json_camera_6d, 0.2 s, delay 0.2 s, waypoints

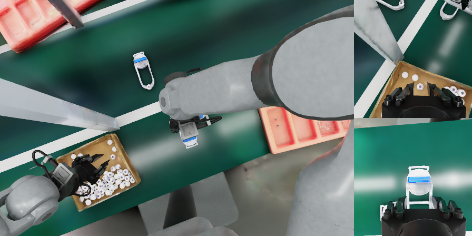R 32 37 809, 8 26 96, -95 32 0, 55. L -242 136 759, 24 -17 96, 78 63 -8, 29. Camera 871, -2 -10 -99
{"right": {"position": [0.032, 0.037, 0.809], "rotation": [0.309, 0.911, -0.271, -0.947, 0.321, -0.003], "gripper": 0.055}, "left": {"position": [-0.242, 0.136, 0.759], "rotation": [0.585, -0.760, -0.282, 0.775, 0.627, -0.081], "gripper": 0.029}}

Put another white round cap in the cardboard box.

{"right": {"position": [0.035, 0.124, 0.800], "rotation": [0.859, 0.452, -0.239, -0.482, 0.872, -0.082], "gripper": 0.013}, "left": {"position": [-0.140, 0.143, 0.767], "rotation": [0.706, -0.538, -0.462, 0.564, 0.821, -0.094], "gripper": 0.029}}
